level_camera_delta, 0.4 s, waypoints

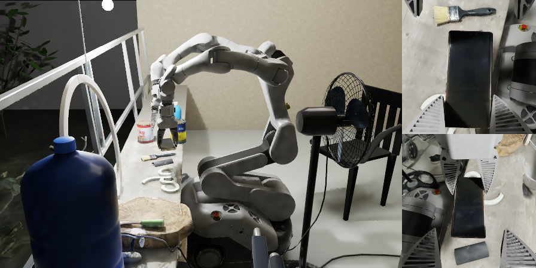R -208 647 1870, 12 87 -48, -97 0 -25, 107. L -175 703 1749, -3 99 13, 96 -1 27, 78. Camera 877, 0 34 94, 100 0 0

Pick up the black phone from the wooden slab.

R500500500500500500501 L496498509500503501490
